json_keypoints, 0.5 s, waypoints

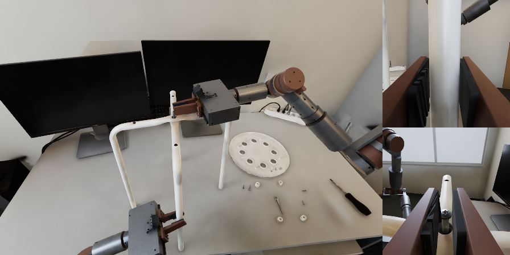R 552 29 472, -24 97 -9, 97 25 0, 9. L 366 23 225, 26 -93 27, -97 -25 7, 19. Base. Head 0 42. Camera 152 -2 761, 75 -1 -67, 0 -100 1
{"right": {"points": [580.8, -86.4, 483.2, 537.7, 25.9, 472.1, 565.3, 32.9, 472.1]}, "left": {"points": [334.7, 134.2, 192.4, 346.6, 18.0, 226.1, 384.6, 27.7, 223.4]}, "base": [0.0, 0.0, 0.000], "head": [0.000, 0.733]}

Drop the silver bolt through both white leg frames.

{"right": {"points": [582.2, -86.3, 482.9, 531.5, 24.0, 471.6, 573.7, 34.8, 471.5]}, "left": {"points": [334.8, 134.1, 192.3, 355.8, 20.3, 225.6, 375.1, 25.2, 224.2]}, "head": [0.000, 0.730]}
